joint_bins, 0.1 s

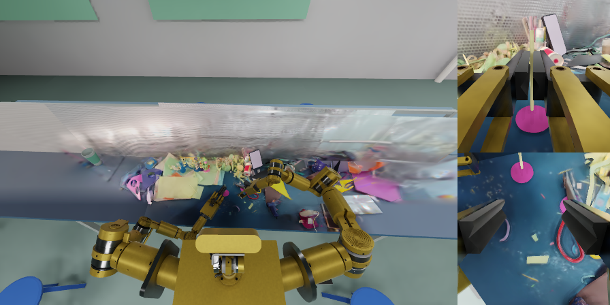R joints -24 69 35 -99 55 94 27, 437 -73 140, 30 35 -88, 77 -64 1, 62. L joints 55 73 16 -76 63 74 -124, 486 48 89, 87 -49 -3, -49 -87 0, 3. Camera -126 -10 1211, 64 2 -77, 1 -100 -2

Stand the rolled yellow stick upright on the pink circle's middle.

128 128 128 128 128 128 128 177 128 128 128 129 128 128 127 1
